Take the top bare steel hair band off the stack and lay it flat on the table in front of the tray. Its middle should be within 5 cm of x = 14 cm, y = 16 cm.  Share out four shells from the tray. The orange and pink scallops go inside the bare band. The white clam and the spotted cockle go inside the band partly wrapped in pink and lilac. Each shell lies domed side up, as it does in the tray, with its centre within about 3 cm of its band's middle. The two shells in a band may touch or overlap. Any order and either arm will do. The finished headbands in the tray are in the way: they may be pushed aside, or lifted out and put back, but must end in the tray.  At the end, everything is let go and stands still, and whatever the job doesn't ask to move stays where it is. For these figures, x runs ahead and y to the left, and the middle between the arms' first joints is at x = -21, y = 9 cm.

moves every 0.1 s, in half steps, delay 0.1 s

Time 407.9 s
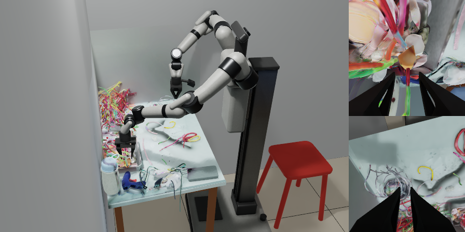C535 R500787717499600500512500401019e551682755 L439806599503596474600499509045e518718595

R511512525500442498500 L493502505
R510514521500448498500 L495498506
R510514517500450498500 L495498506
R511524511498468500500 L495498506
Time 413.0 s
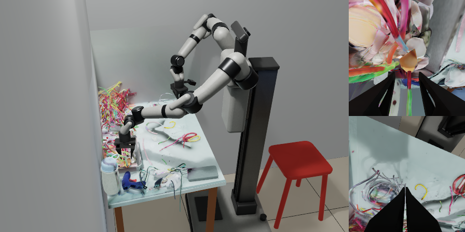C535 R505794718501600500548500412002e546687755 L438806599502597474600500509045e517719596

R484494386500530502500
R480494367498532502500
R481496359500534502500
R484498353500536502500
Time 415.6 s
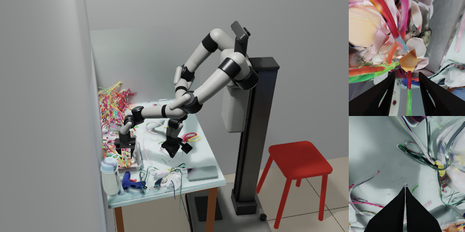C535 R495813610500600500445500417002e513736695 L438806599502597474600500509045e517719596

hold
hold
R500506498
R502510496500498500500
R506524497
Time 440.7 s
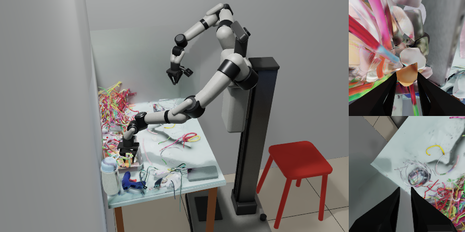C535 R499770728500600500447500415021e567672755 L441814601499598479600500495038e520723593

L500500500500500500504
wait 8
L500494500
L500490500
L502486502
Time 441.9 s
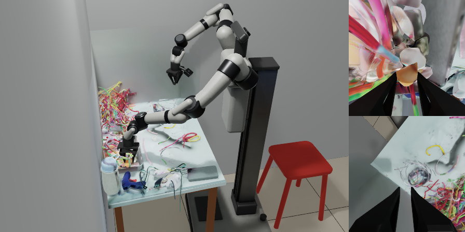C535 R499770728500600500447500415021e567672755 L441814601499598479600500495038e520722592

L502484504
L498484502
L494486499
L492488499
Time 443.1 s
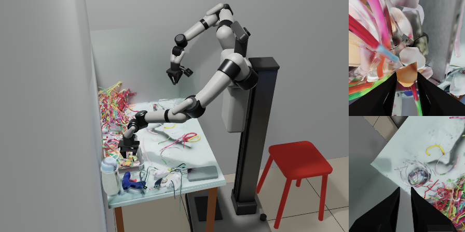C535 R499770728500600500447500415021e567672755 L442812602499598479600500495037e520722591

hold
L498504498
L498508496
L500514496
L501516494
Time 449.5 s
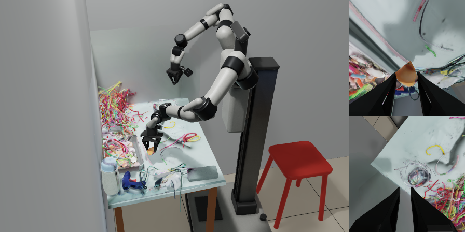C535 R499770728500600500447500415021e567672755 L475805616495598480595499470039e531712573

L590510538
L569516532
L540526518
L534540520
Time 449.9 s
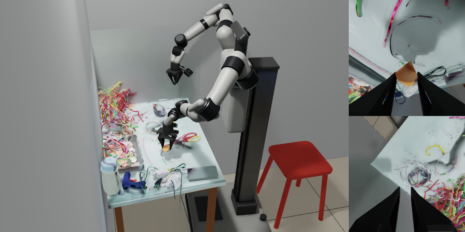C535 R499770728500600500447500415021e567672755 L491808621495598479595499470039e534713572

L517534514
L505524509
L496512502
L494506501
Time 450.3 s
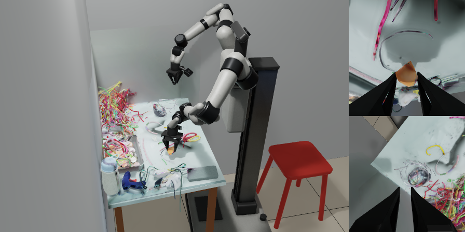C535 R499770728500600500447500415021e567672755 L494813623495598479595499469039e534716573

L494504501
L494504499
L494504499
L494504499
hold
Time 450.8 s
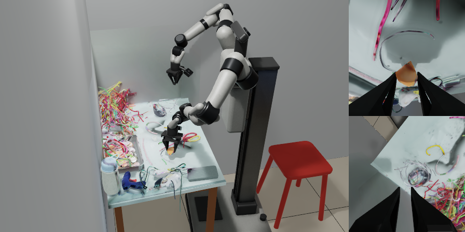C535 R499770728500600500447500415021e567672755 L494813623494598479595499469039e534717573

hold
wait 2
L500504504500506500500
L497510506500510500500
L497522510500514500500
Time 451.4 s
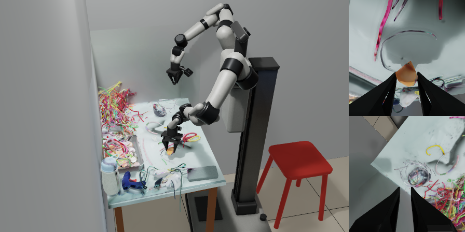C535 R499770728500600500447500415021e567672755 L494814623493598479594500466039e534718573

L495530511502514500500
L501528508502510498500
L504522502
L502512502
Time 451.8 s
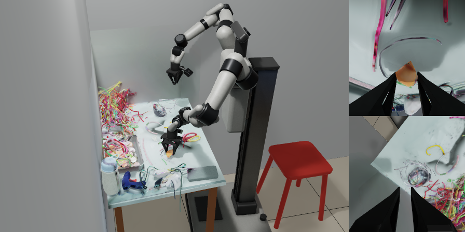C535 R499770728500600500447500415021e567672755 L493819624492598480592500460039e534720574

L502508504
L500504504
hold
L500500502500500500514
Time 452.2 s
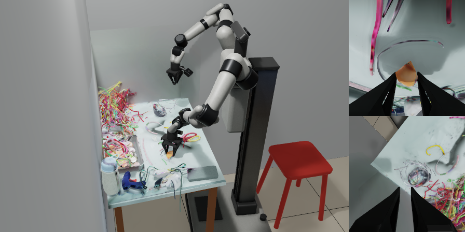C535 R499770728500600500447500415021e567672755 L493820624492598480592500460039e533721575

L500498504500500500508
hold
hold
hold
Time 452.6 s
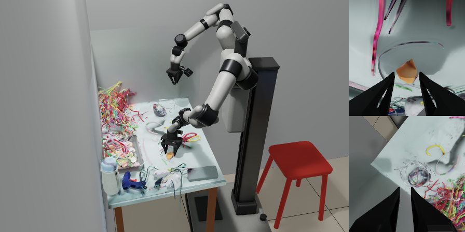C535 R499770728500600500447500415021e567672755 L493820625492598481592500460047e533720575

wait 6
L500492500
L500484500
L498460498
L497436494
L478426482500512500495
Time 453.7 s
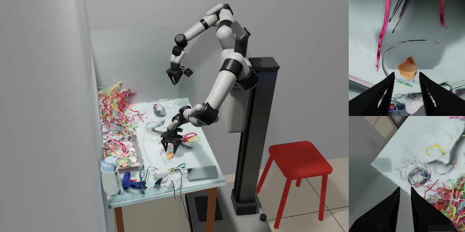C535 R499770728500600500447500415021e567672755 L493813626491598481592500460047e534716573

L461428472500524500495
L446444460498532500492
L436458457500540500492
L435476453498542500492
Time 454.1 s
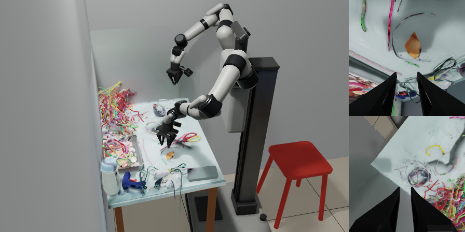C535 R499770728500600500447500415021e567672755 L484803621489598485579499439035e535705569

L431480448498540502492
L430486456500542502494
L428490458502542502500
L428494456502542500500
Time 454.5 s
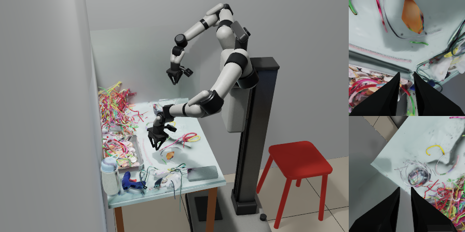C535 R499770728500600500447500415021e567672755 L471801610485598488557498418026e535701569

L430494462502544500500
L427494466502546500500
L429498466502548500500
L446516478502534500500
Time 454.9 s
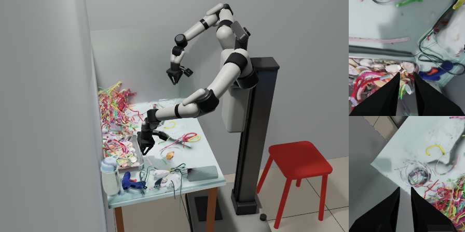C535 R499770728500600500447500415021e567672755 L455799601481598493527499404026e530702574

L471538489502520496500
L493542505505510494500
L499530508
L499512508
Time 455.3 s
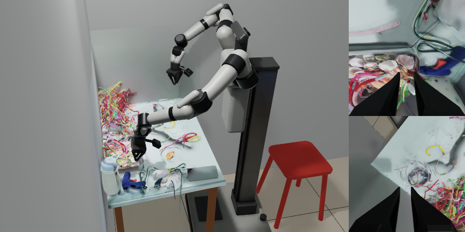C535 R499770728500600500447500415021e567672755 L451806599481598495519499402026e526707579

L500504504
hold
hold
L504500502
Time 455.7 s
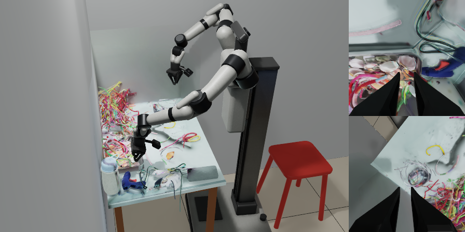C535 R499770728500600500447500415021e567672755 L450806599481598496519499402026e525708580

L504500502
hold
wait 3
L498498502500490500519
L498498504500480500519
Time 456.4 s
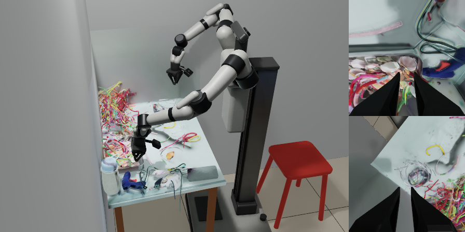C535 R499770728500600500447500415021e567672755 L451806600482598497520500402034e525708579

L493496505500460500510
L495494508502446500500
L495494508502438498500
L497496506500434496500
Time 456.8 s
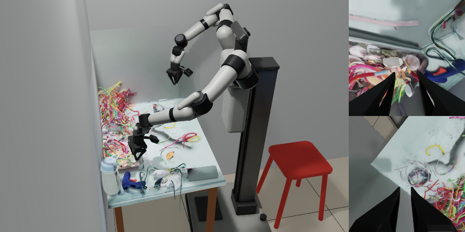C535 R499770728500600500447500415021e567672755 L449805602484598493553502415044e526708578

L499496508500434496500
L499496512502434496500
L497496512502434496500
L498496516502434496500
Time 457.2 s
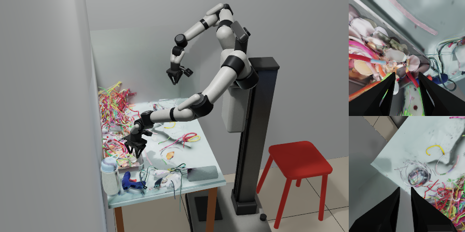C535 R499770728500600500447500415021e567672755 L448804602490599487587502452044e526711578

L499498526504436496500
L497500526504436496500
L498502522504434496500
L498504520504434496500
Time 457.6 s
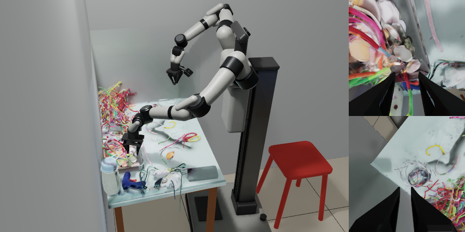C535 R499770728500600500447500415021e567672755 L446803606496599487600503497044e523715584

L498508516505434494500
L500510518505434494500
L502520520503454494500
L502532522502474496500
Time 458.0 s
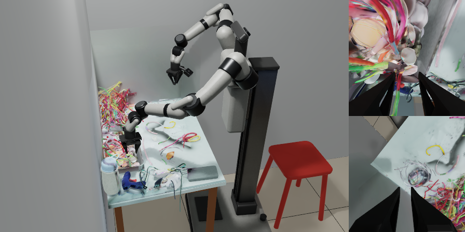C535 R499770728500600500447500415021e567672755 L444804608503599489592501539044e519719592

L503532512502488498500
L504524502
L502510498
hold
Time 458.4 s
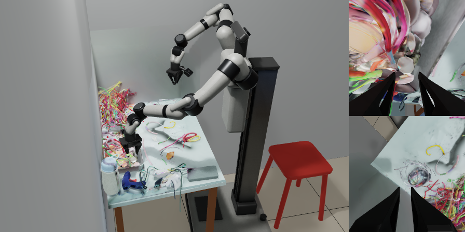C535 R499770728500600500447500415021e567672755 L445809609505599491590500544044e518722596

hold
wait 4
L498504498500498500500
L496510500500496500500
L496520500502494500500
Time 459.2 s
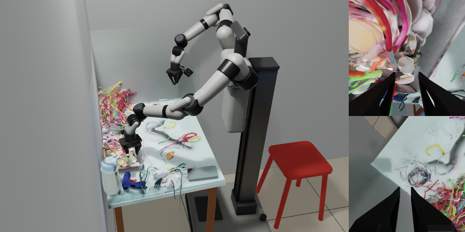C535 R499770728500600500447500415021e567672755 L444810609505599490589500546044e518723597

L500528504504492500500
L502528502
L504526502
L502516504
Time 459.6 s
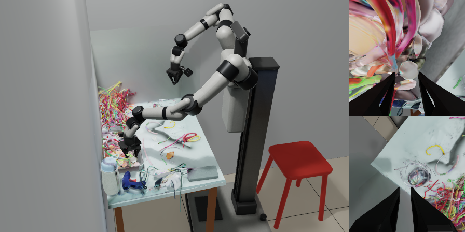C535 R499770728500600500447500415021e567672755 L444814609504600492587500549044e517725600

L504512504
L502506502
L502504500
hold
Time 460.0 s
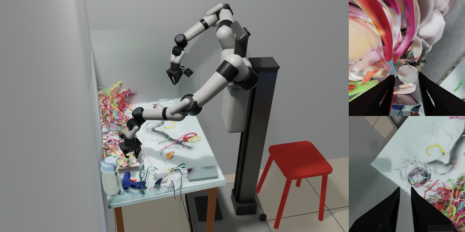C535 R499770728500600500447500415021e567672755 L444815609505600492587500549044e517725601

hold
L502504500
L502506500
L502506500500500500495
L502504500500500500495
L502502498500500500492
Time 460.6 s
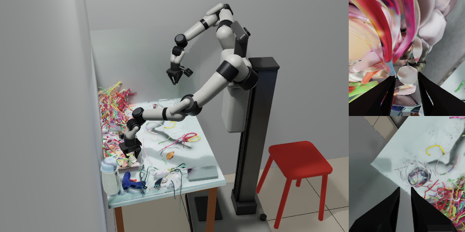C535 R499770728500600500447500415021e567672755 L444816609504600492587500549039e517726601

L500500498500500500492
L500500500500500500492
L500500502500500500492
L500500500500500500495
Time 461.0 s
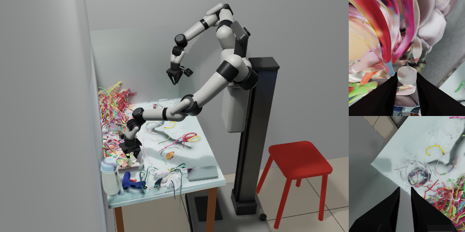C535 R499770728500600500447500415021e567672755 L444816609504600492587500549034e517726601

L500500498500500500495
L500500500500500500506
hold
hold
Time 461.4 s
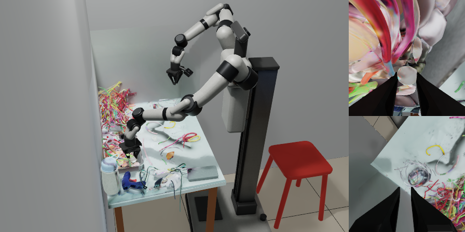C535 R499770728500600500447500415021e567672755 L444816609504600492587500549034e517726601

hold
L500492500
L500484500
L506476501
L508468499
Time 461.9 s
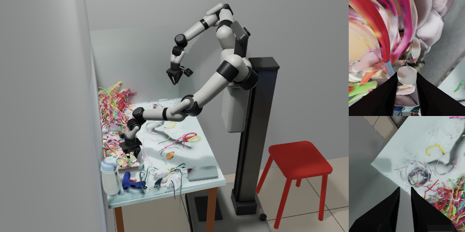C535 R499770728500600500447500415021e567672755 L445815610504600492588500548034e518725599

L509450507
L508434515
L518448552500528500500
L529470584500556500500
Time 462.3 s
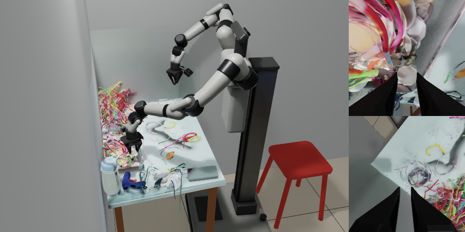C535 R499770728500600500447500415021e567672755 L446804614502600491591502542034e519722594

L545494603500566496500
L545498605500564498500
L539494605500566500500
L539496607500566500500
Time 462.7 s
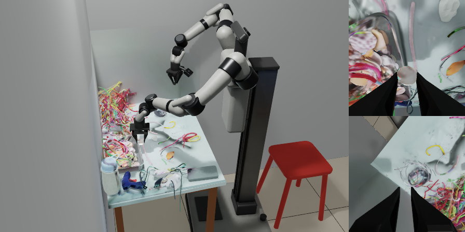C535 R499770728500600500447500415021e567672755 L456805636500600491600500495034e519719594

L540496611500566500500
L542494617500568500500
L542494615498568500500
L544496615498568500500
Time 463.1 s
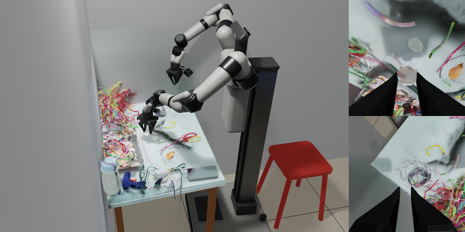C535 R499770728500600500447500415021e567672755 L464806659496600493586500449034e518718599

L541504607498566500500
L534512592498562500500
L524526561498534500500
L516538542498508500500
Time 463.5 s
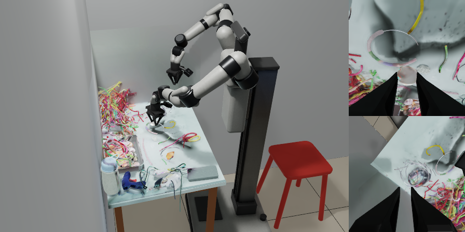C535 R499770728500600500447500415021e567672755 L471807679493600496559500420034e516719608

L514538524
L509530511
L501512506
L500506500
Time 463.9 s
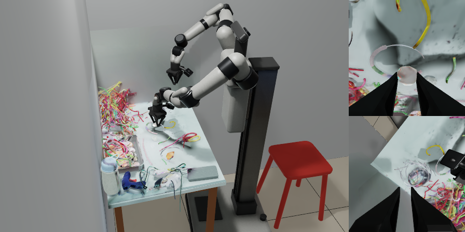C535 R499770728500600500447500415021e567672755 L473813682494600495560500420034e516722613

hold
L498502496
L498502496
L498502498
L498502498
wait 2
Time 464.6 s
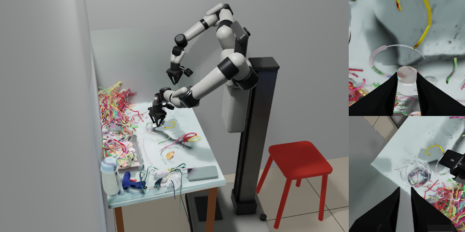C535 R499770728500600500447500415021e567672755 L472813682494600495560500420034e516723614

hold
L500506500
L500512504
L499524506
L501532508
L505530507
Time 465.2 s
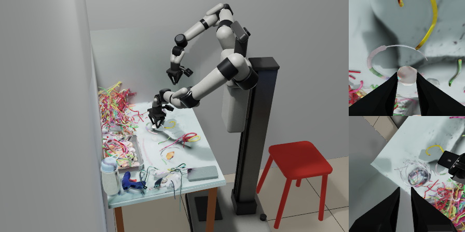C535 R499770728500600500447500415021e567672755 L471817682493600494561499421034e517725615

L505522507
L503512506
L504508504
L502504504
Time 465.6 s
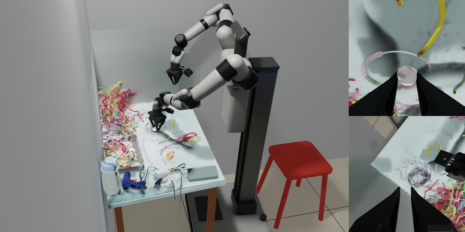C535 R499770728500600500447500415021e567672755 L472821682493600494561499420034e518727617

hold
L502500502500502500514
L502500502502502500508
hold
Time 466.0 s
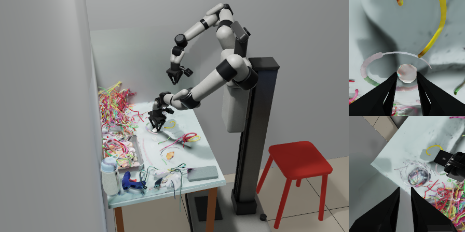C535 R499770728500600500447500415021e567672755 L472821682493600494560500420044e518727617

hold
hold
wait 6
L500490500
L500482500
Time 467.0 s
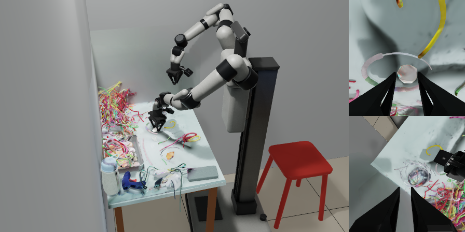C535 R499770728500600500447500415021e567672755 L473821683493600495559500420042e517726616

L496454496
L489430489
L456414459495502508495
L425410432493506513495
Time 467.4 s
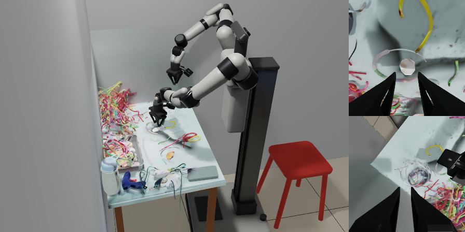C535 R499770728500600500447500415021e567672755 L471809683492600497557502418039e516721612

L400440401490508517492
L393468394492508519492
L389488391494508519492
L387494389494508519494
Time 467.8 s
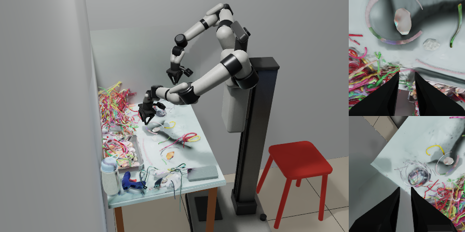C535 R499770728500600500447500415021e567672755 L452801664480598494550505413027e515713605

L389494395494508519500
L396496402494510519500
L425512430495506513500
L454528463497504508500
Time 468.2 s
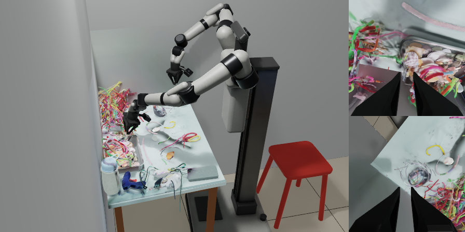C535 R499770728500600500447500415021e567672755 L430801642467594491544507411024e515712606

L482534496
L497530506
L499514506
L498504502
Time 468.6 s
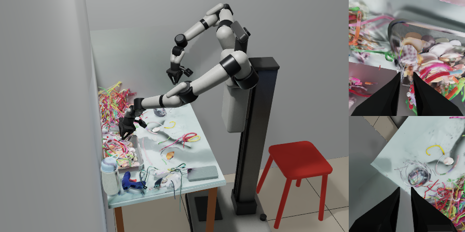C535 R499770728500600500447500415021e567672755 L428806642466594492542508410024e514714611

hold
hold
hold
hold
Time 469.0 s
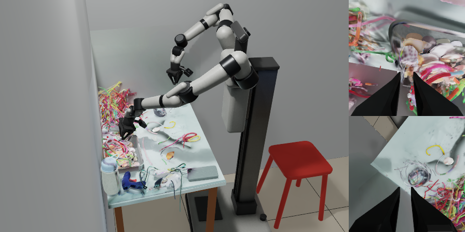C535 R499770728500600500447500415021e567672755 L428806642466594492542508410024e514714611

L500508500
L502518502
L502530502
L502536502
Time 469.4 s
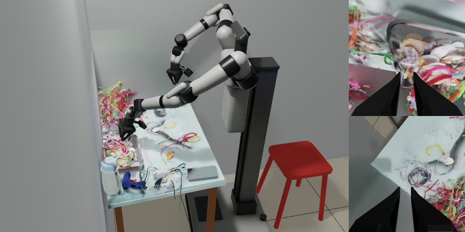C535 R499770728500600500447500415021e567672755 L428809641465593492543508410024e514716613

L504530504
L505522509
L503514506502500498512
L502510502500500500512
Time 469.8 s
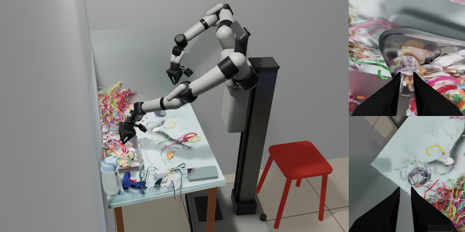C535 R499770728500600500447500415021e567672755 L428813642466594492543508410029e513718617

L502510500500500500507
L502512504
L502512504
L503514506
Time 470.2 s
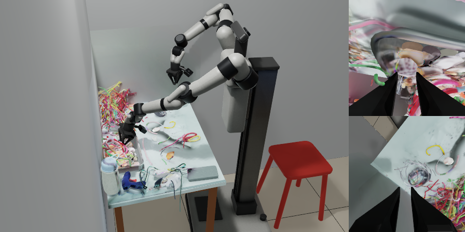C535 R499770728500600500447500415021e567672755 L428815641465593492543508410035e513720618

L503512506
L505512507
L506510505
L504504504
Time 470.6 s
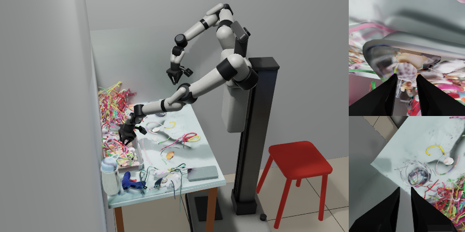C535 R499770728500600500447500415021e567672755 L428817641465593492543508410035e513721618

L504504504
L504504502
L504504502
L504504502
L504504502
L504504502
L502504502
L502504502
L504504502
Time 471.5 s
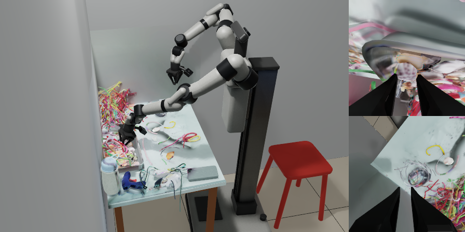C535 R499770728500600500447500415021e567672755 L427817642465593492543508410035e513721618

L506504503
L504504500
L504502500
L504504500
